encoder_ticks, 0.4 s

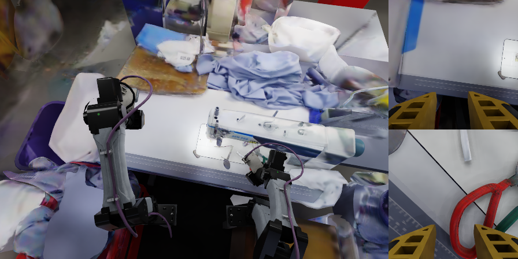R joints -18 54 20 -37 -12 -55, 182 -233 119, 38 11 -92, 60 -78 16, 36. L joints 12 78 99 -83 7 12, 279 250 405, 47 -2 -88, -2 -100 1, 29. Camera -84 41 1045, 46 0 -89, 2 -100 1
1842,2659,2276,1630,1907,1421,36,2187,2935,3171,1100,2128,2179,29

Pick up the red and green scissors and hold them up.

1850,2681,2252,1670,1932,1439,35,2187,2935,3171,1100,2128,2179,29
